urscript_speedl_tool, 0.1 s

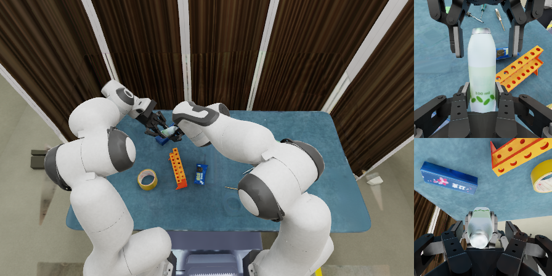R -150 916 633, -67 71 22, -33 -1 -94, 62. L -196 953 655, 67 71 -24, -33 -1 -95, 35. Camera 1133, 1 84 55, 100 -1 0

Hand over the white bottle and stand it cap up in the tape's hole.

speedl(in_tool([0.003, 0.003, -0.002, 0.00, 0.00, 0.00]), a=5) # right
rq_move(69) # right
speedl(in_tool([0.000, 0.000, 0.000, 0.00, 0.00, 0.00]), a=5) # left
rq_move(255) # left
